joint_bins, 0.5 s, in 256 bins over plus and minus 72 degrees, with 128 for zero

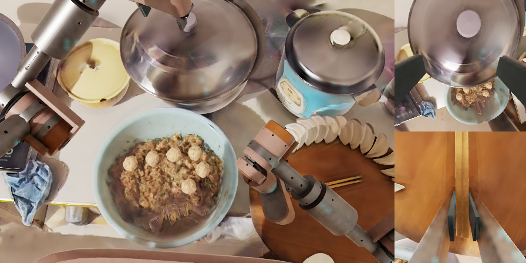R joints 133 -91 -141 -97 15 137 123, 314 -189 159, 12 -37 -92, -96 -29 -1, 12. L joints -150 -107 127 -71 -23 113 -26, 607 95 397, 21 -12 -97, -39 -92 3, 78. Camera 60 -11 1066, 40 3 -91, 7 -100 0

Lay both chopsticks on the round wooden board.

128 128 128 128 128 128 128 0 122 128 134 138 121 118 134 255
